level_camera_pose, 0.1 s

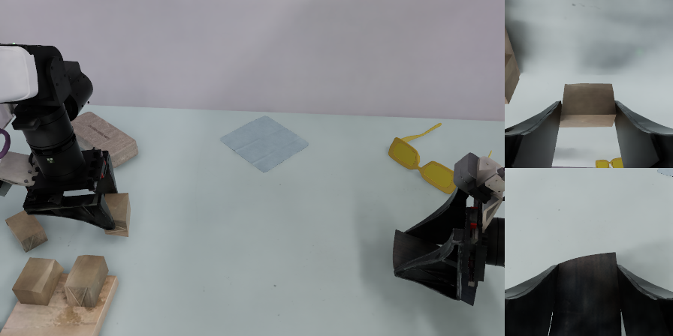R 214 468 361, -89 27 37, 39 1 92, 61. L -220 499 460, 4 100 -1, -12 2 99, 56. Camera 565, 1 67 75, 100 -1 0
R554617340411527537539501592061 L445625365504600499488502599056

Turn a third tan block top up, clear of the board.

R554617340411527537539501592043 L448622363496600499506501600015
